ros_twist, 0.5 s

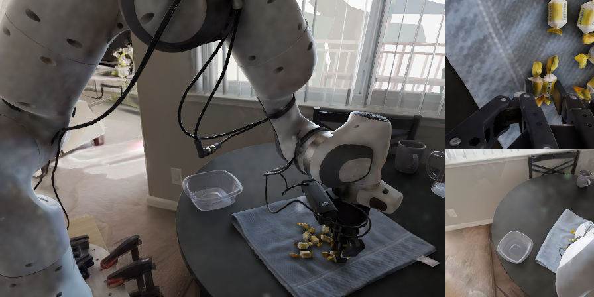R 584 -218 23, -1 0 -100, 55 83 -1, 27. Camera 48 -503 531, 52 75 -41, 83 -56 2

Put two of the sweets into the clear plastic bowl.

twist: {linear: {x: -0.028, y: 0.111, z: 0.120}, angular: {x: -0.01, y: 0.00, z: 0.00}}
gripper: {position: 0.000}
